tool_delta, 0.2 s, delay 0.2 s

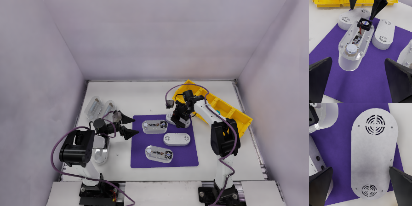R 143 933 483, -48 87 10, 30 6 95, 90. L -123 870 414, 95 1 32, 31 -23 -92, 85. Camera 989, -1 84 55, 100 1 0

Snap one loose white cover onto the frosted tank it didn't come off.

R505513490494500501501 L509497499502503503501
